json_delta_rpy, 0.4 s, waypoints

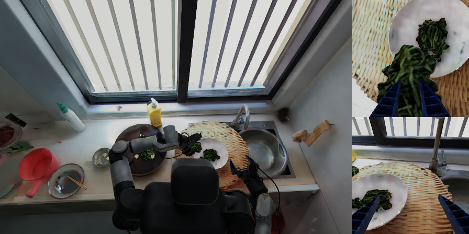R 313 -355 149, 93 24 -28, 25 -97 -1, 102. L 397 -65 122, 20 -46 -87, -92 -39 -1, 30. Camera -99 30 1244, 55 1 -84, 2 -100 1

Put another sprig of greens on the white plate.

{"right": {"position": {"x": -0.1, "y": 0.0, "z": -0.2}, "rotation": {"roll": -0.1, "pitch": 0.0, "yaw": 0.1}}, "left": {"position": {"x": 2.9, "y": -102.3, "z": -38.1}, "rotation": {"roll": -4.0, "pitch": -1.0, "yaw": 3.9}, "grip": 0.23}}
